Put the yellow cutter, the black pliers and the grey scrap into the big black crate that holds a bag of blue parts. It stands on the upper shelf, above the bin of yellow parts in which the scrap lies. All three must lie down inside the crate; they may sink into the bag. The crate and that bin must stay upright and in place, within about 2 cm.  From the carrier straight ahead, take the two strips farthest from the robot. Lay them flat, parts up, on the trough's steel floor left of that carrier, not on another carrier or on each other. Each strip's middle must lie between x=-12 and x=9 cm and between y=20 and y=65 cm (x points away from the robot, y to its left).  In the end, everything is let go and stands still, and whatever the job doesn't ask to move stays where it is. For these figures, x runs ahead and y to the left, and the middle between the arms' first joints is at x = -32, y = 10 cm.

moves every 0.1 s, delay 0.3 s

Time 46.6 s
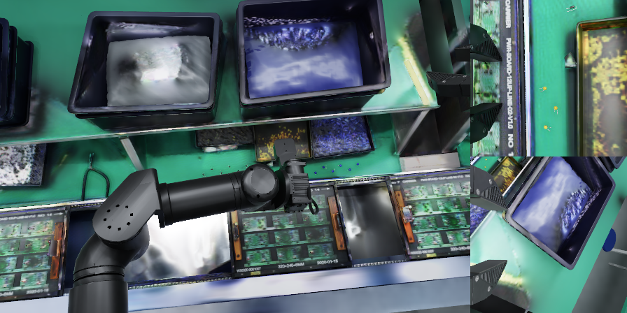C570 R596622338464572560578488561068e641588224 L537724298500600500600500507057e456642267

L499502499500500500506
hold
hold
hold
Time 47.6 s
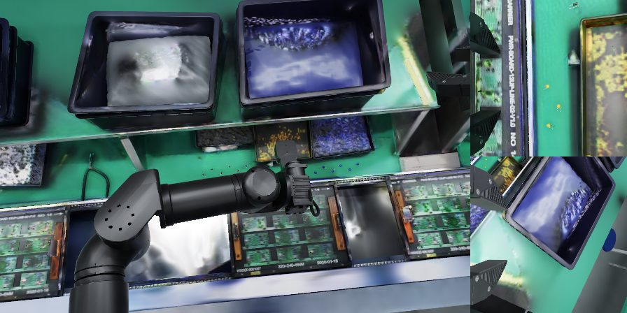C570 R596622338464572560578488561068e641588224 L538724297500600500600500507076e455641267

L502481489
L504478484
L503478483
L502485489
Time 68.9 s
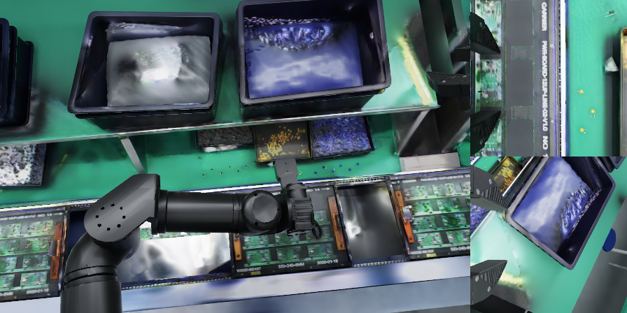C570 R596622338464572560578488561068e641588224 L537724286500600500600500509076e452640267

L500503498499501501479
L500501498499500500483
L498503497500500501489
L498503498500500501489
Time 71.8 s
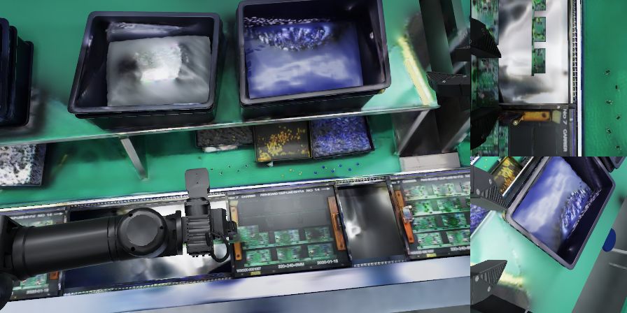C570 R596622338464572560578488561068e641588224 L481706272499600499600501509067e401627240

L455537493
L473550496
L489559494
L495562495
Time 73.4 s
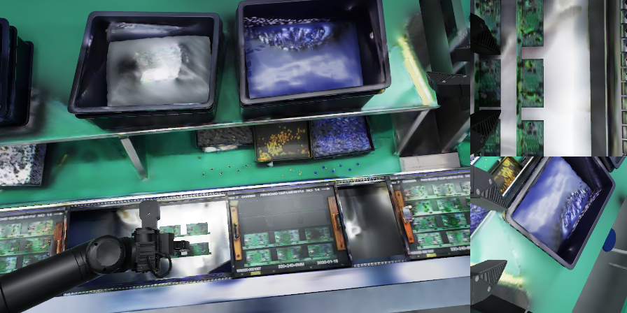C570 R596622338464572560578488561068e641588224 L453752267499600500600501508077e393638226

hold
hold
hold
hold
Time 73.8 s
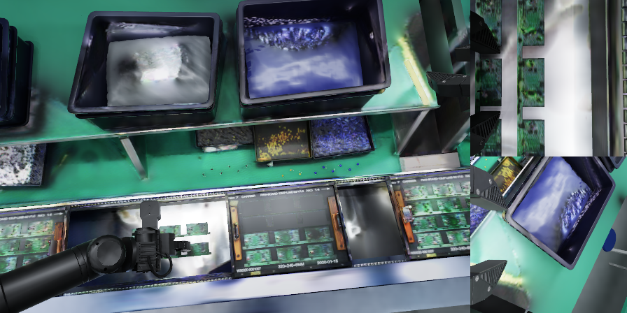C570 R596622338464572560578488561068e641588224 L453752267499600500600501508077e393637226

hold
L500491500
L499482500
L494470502503501500500
L489463504506502500500
L482449505510503500500
L478437506512504499500
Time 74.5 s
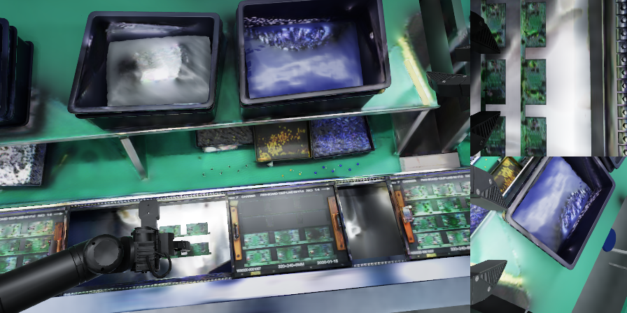C570 R596622338464572560578488561068e641588224 L453745267499600500600501508077e391635221

L476432507513504499500
L476434508514504500500
L482449507511503500500
L487463506508502500500
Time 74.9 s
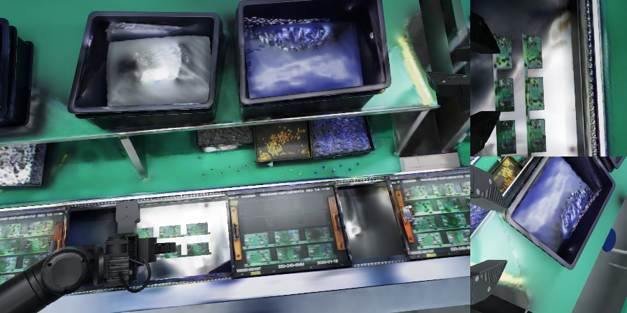C570 R596622338464572560578488561068e641588224 L444723267500599514600500503077e385631204

L493481503504501500500
L497493502
hold
hold
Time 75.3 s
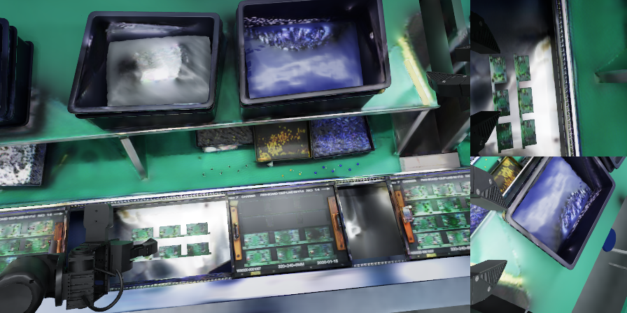C570 R596622338464572560578488561068e641588224 L438708269501597525600500500077e384631190

hold
hold
hold
hold
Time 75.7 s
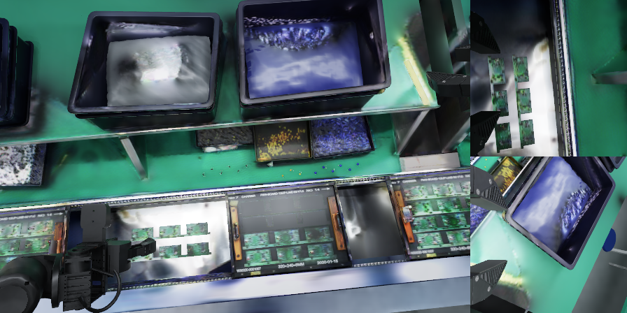C570 R596622338464572560578488561068e641588224 L439708269501597525600499499077e384631189

hold
hold
hold
hold
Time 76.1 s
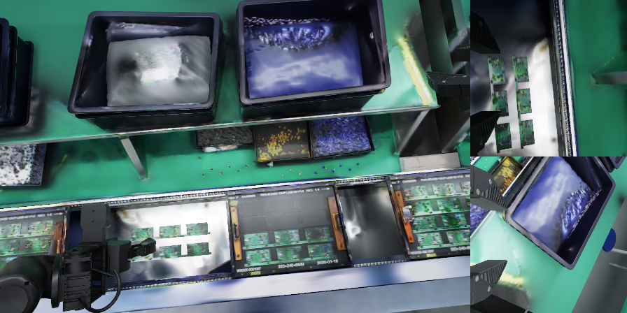C570 R596622338464572560578488561068e641588224 L438708269500597525600500499077e384631189

hold
hold
hold
hold
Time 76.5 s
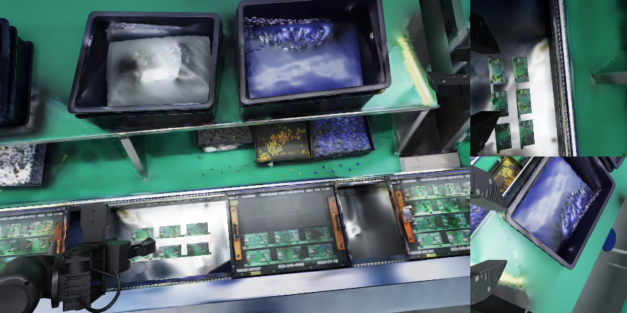C570 R596622338464572560578488561068e641588224 L438708269500597525600500499077e384631189

done
